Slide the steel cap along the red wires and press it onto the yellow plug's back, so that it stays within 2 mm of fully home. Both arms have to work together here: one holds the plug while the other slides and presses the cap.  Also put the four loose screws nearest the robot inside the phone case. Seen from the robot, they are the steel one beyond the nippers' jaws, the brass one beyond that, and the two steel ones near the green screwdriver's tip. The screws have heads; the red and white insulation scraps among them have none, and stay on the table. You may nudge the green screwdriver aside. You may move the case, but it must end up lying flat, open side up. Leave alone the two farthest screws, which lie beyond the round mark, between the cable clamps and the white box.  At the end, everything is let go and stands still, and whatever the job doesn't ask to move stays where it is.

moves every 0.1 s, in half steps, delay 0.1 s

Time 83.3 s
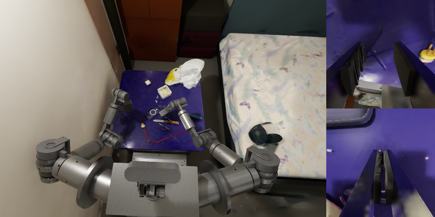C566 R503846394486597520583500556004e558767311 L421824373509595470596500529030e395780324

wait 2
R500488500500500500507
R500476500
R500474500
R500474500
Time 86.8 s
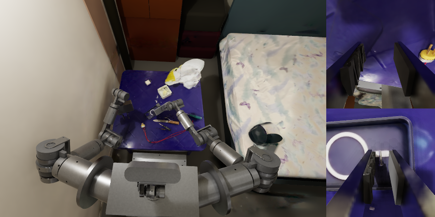C566 R485844401469590531581508558015e559766314 L421824373509595470596500529030e395780324

hold
hold
R500488500500500500520
R500476500500500500520
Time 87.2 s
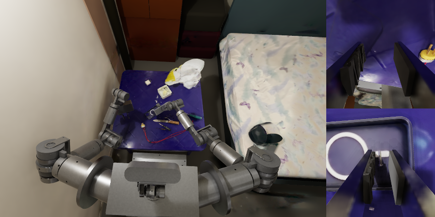C566 R485843401469590531581508558030e559766314 L421824373509595470596500529030e395780324

R500478500
R500490500
R498498498
hold
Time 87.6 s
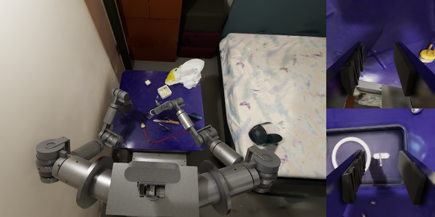C566 R485840401468590531581508558034e559766314 L421824373509595470596500529030e395780324

Re506502508
Re506502508
R504500502
hold
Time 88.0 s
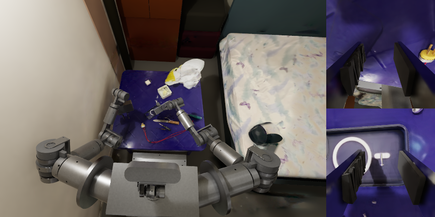C566 R485840401469590531581508558034e560766314 L421824373509595470596500529030e395780324

hold
hold
hold
hold
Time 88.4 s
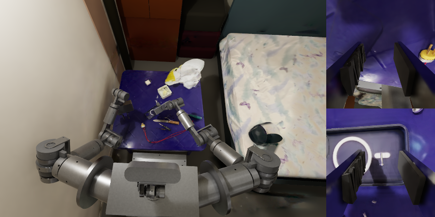C566 R485840401468590531581508558034e561766315 L421824373509595470596500529030e395780324

R543504520498500494500e515498515
R639510558495494480500e551498543
R703504579493490474500e577498558
R664498561493494482500e565498546
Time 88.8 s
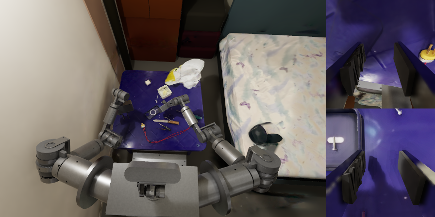C566 R511841411479594526579501562034e567766320 L421824373509595470596500529030e395780324

R568498526498500494500e527498519
R510498505
hold
hold
